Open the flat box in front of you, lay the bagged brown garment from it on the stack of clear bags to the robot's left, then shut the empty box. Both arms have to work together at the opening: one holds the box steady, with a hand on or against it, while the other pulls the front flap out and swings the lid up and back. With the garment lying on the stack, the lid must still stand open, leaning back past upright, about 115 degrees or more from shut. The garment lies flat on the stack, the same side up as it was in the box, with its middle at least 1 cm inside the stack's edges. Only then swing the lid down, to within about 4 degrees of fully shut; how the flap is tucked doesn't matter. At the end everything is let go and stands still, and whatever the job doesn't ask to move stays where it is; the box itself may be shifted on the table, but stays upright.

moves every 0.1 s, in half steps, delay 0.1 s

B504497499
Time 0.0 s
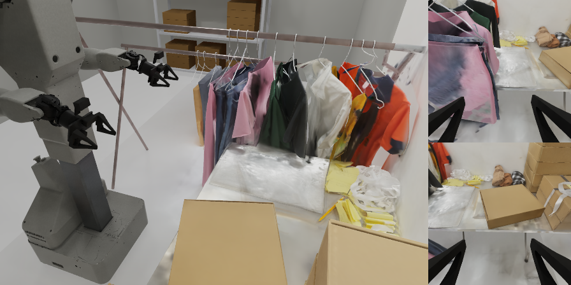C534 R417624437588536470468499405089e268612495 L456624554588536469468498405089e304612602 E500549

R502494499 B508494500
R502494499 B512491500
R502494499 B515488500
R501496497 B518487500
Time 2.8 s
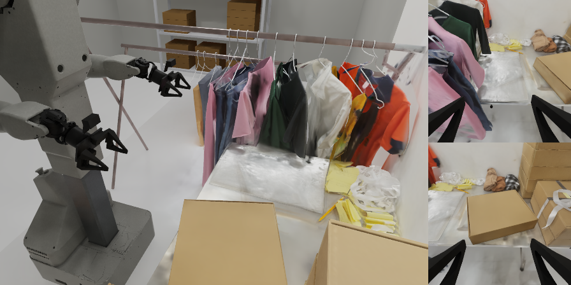C534 R433624411588536470468499405089e284612469 L473624528588536469468498405089e320612576 E500549

B519488500
B519488500
B519488500
B519487500
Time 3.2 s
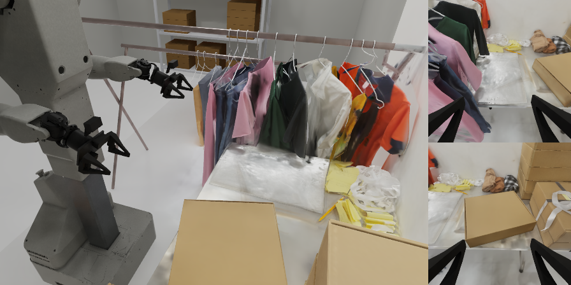C534 R436624407588536470468499405089e287612465 L475624524588536469468498405089e323612572 E500549

B519487499
B520487500
B520488500
B520488500
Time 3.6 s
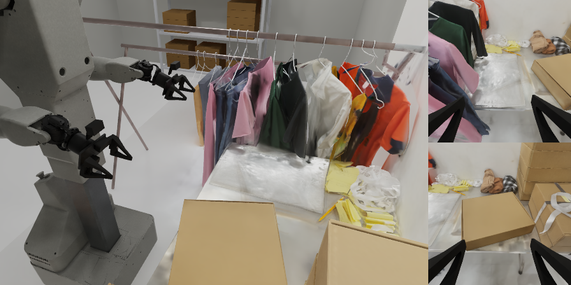C534 R438624402588536470468499405089e290612461 L478624520588536469468498405089e326612567 E500549

B519488500
B519487500
B519487500
B519487500
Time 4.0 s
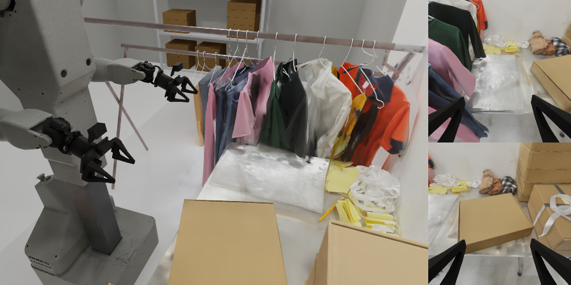C534 R441624398588536470468499405089e292612457 L481624516588536469468498405089e329612563 E500549

B519487500
B519488500
B519488500
B519488500
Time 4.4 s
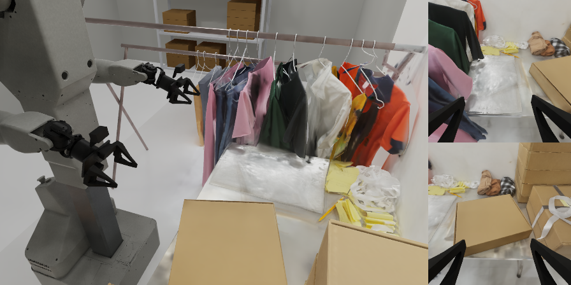C534 R444624394588536470468499405089e295612452 L484624511588536469468498405089e332612559 E500549

B519488500
B519487500
B519487500
B519487500
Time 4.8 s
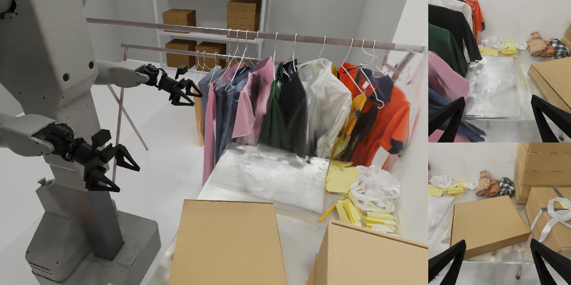C534 R447624390588536470468499405089e298612449 L486624508588536469468498405089e334612555 E500549

B520487500
B520488500
B520488500
B519488500
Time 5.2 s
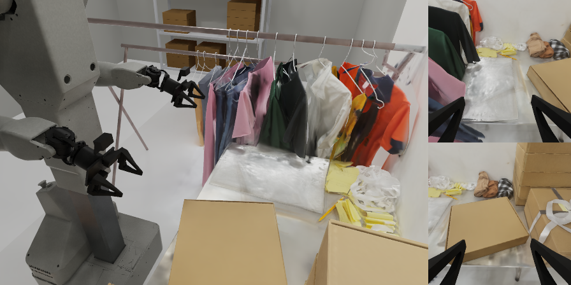C534 R449624386588536470468499405089e300612444 L489624503588536469468498405089e337612551 E500549

B519487500
B519487500
B519487500
B519487500
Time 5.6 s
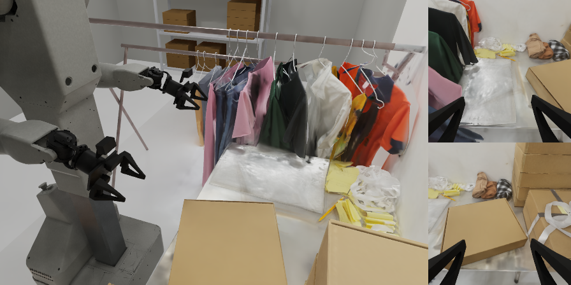C534 R452624382588536470468499405089e303612440 L492624499588536469468498405089e339612547 E500549

B519488500
B519488500
B519488500
B519487500
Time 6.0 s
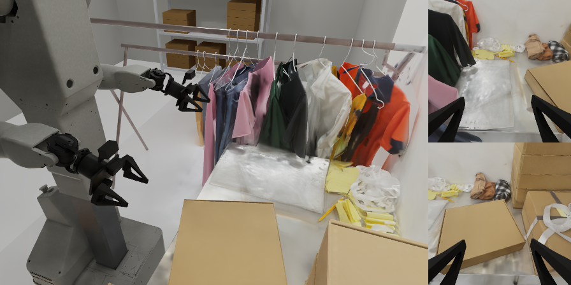C534 R455624378588536470468499405089e306612436 L494624495588536469468498405089e342612543 E500549

B519487500
B519487500
B519488500
B520488500
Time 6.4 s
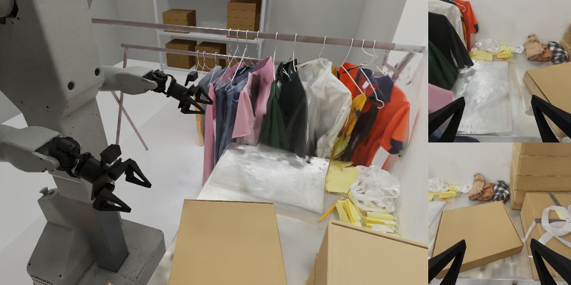C534 R457624373588536470468499405089e309612432 L497624491588536469468498405089e345612539 E500549

B520488500
B520487500
B519487500
B519487500
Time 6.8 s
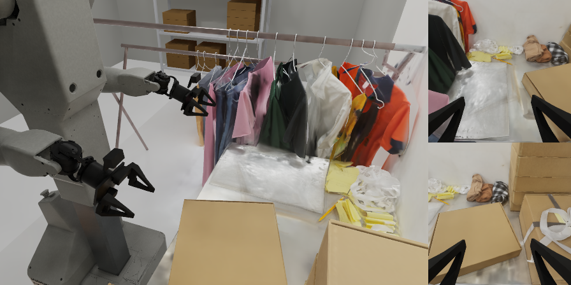C534 R461624369588536470468499405089e312612427 L500624486588536469468498405089e348612534 E500549

B519487500
B519488500
B519488500
B519488500
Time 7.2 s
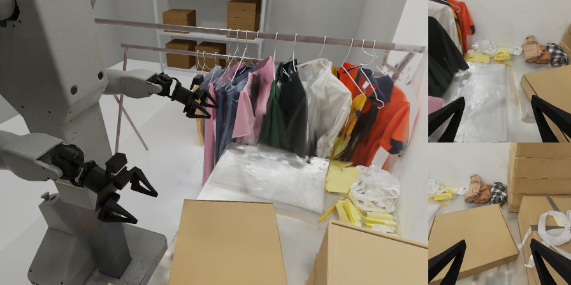C534 R463624365588536470468499405089e314612423 L503624482588536469468498405089e351612530 E500549

B519487500
B519487500
B519487500
B519487500
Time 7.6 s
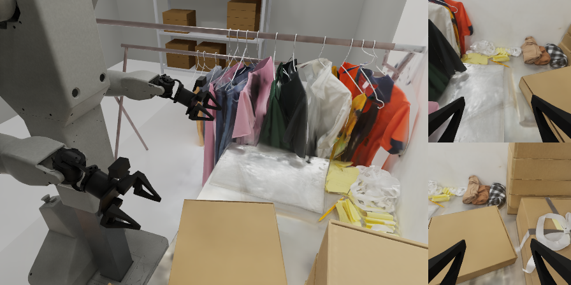C534 R466624361588536470468499405089e317612420 L505624479588536469468498405089e353612526 E500549

B519488500
B519488500
B519488500
B519488500
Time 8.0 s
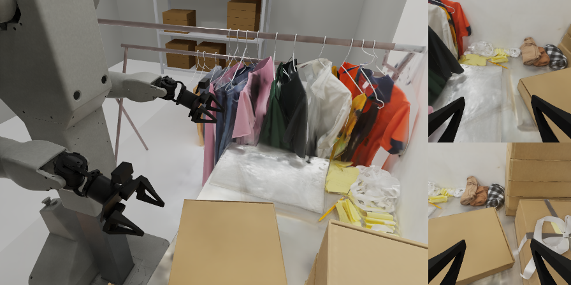C534 R469624357588536470468499405089e320612415 L508624474588536469468498405089e356612522 E500549

B520487500
B520487500
B520487500
B519487500
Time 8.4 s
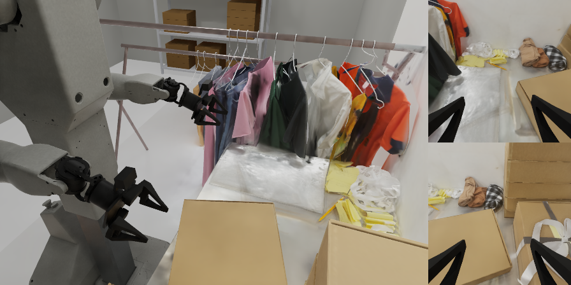C534 R471624353588536470468499405089e322612411 L511624471588536469468498405089e358612518 E500549

B519488500
B519488500
B519488500
B519487500
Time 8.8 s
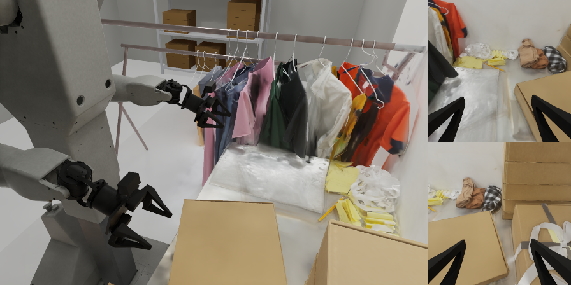C534 R474624349588536470468499405089e325612407 L513624466588536469468498405089e361612514 E500549

B515490500
B511493500
B508496500
B506498500
